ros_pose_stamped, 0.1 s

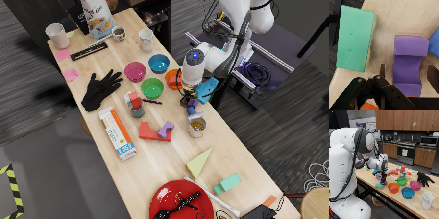R 476 73 21, -3 0 -100, 97 25 -3, 63. Camera 922 392 962, -30 -34 -89, -74 67 -1
pose: {position: {x: 0.4758, y: 0.0733, z: 0.0207}, orientation: {x: -0.611, y: -0.791, z: 0.008, w: 0.011}}
gripper: {position: 0.0631}

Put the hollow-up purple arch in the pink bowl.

pose: {position: {x: 0.4758, y: 0.0733, z: 0.0168}, orientation: {x: -0.615, y: -0.789, z: 0.002, w: 0.001}}
gripper: {position: 0.0229}
